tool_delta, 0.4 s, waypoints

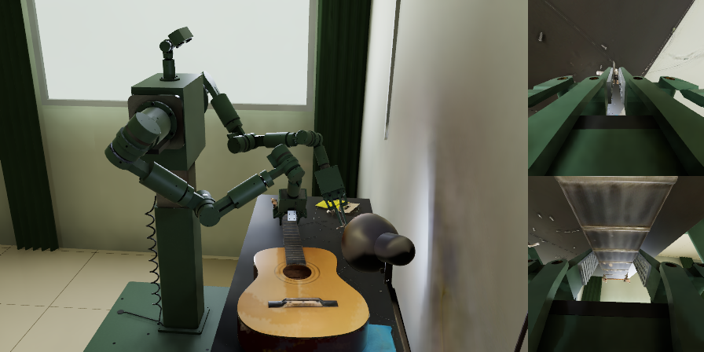R 91 806 1723, -2 77 64, -100 0 -4, 51. L 301 835 1783, 28 78 -56, 95 -31 3, 8. Camera 891, 0 34 94, 100 0 0

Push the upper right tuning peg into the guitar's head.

R500500500500500499493 L555476447523481542492
